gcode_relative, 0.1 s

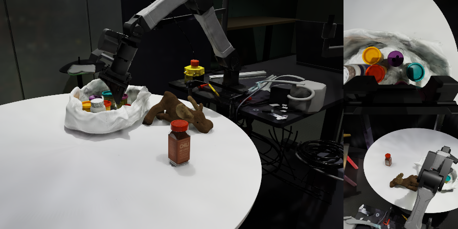R 457 -90 49, 35 -28 -90, -61 -79 1, 47. Camera 918 874 414, -54 -76 -37, -82 58 0

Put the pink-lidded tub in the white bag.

G91 G1 X0.0 Y0.0 Z0.0 A0.0 B0.0 C0.0 S8.6
